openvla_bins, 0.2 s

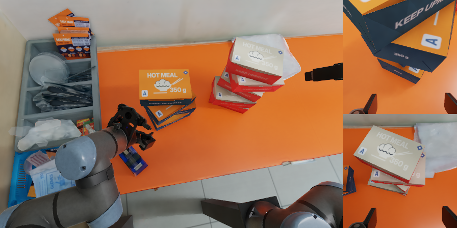R 371 -98 455, -15 -7 99, 98 -13 14, 87. L -105 46 648, 27 -13 95, 82 56 -15, 88. Camera 770, 9 -38 -92

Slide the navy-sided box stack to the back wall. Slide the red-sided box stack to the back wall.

128 128 128 128 128 128 255 149 152 135 128 134 140 255
